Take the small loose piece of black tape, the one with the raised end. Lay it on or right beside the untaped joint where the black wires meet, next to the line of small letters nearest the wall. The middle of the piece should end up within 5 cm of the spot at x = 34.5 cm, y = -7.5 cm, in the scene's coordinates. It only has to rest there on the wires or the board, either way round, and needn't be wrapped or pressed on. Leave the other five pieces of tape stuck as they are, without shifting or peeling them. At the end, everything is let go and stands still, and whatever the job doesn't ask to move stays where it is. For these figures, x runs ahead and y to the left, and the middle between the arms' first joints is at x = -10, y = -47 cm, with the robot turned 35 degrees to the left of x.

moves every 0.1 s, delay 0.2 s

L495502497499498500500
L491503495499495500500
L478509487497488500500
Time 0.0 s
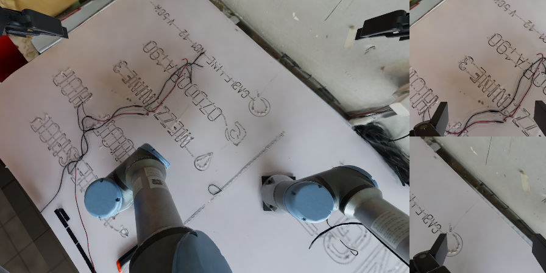C578 R593583324501586551600500497088 L413583327501586550600501497087

L470513482496483500500
L456520471494476500500
L451524464494472499500
L446528456493468499500
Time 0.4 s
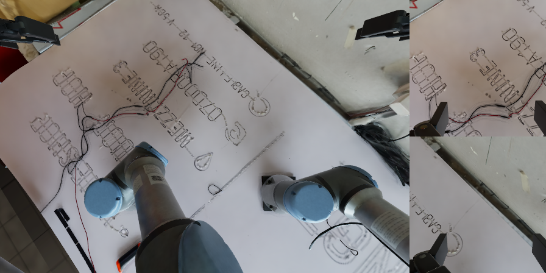C578 R593583324501586551600500497088 L404587322493588547599501513087

L448530454493467498500
L450532451493467497500
L452532449494468496500
L456533446495468496500
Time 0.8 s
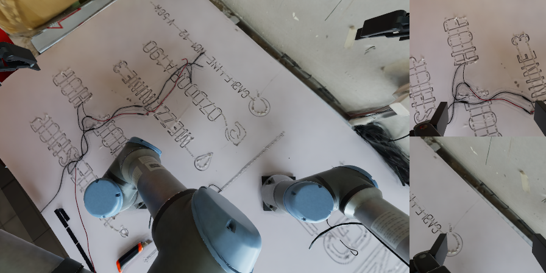C578 R594583324501586551600500497088 L386597307479592533587502549087

L459534445495469496500
L462536443495469495500
L464536443495469494500
L468537441496468494486
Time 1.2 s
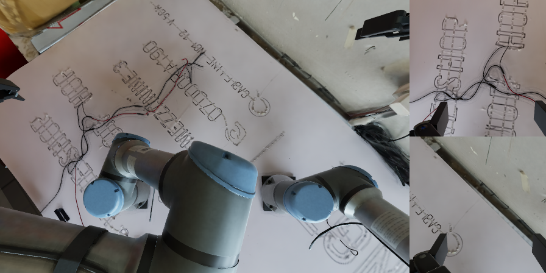C578 R594583324501586551600500497088 L370609288474595517561502579087

L471539441497469494486
L474540440498469493474
L476541440498469493487
L480543440499469493472
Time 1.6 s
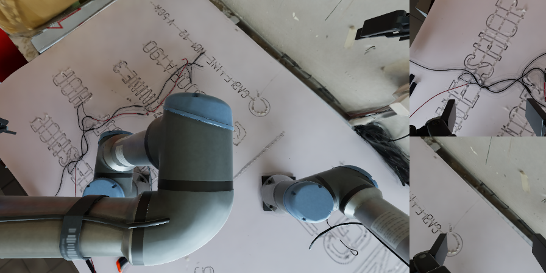C578 R594583324501586551600500497088 L358622266477597503526503597073

L483545440499470493484
L487547441500470493470
L489548442501471493485
L492551445502471494476
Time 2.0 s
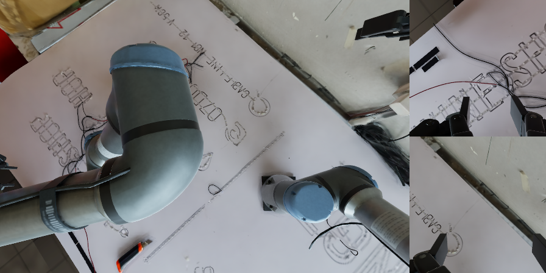C578 R594583324501586551600500497088 L351638245487599494488504599044

L494553446502472494490
L497556451502474494488
L499557455502476495500
L500551466502482496500
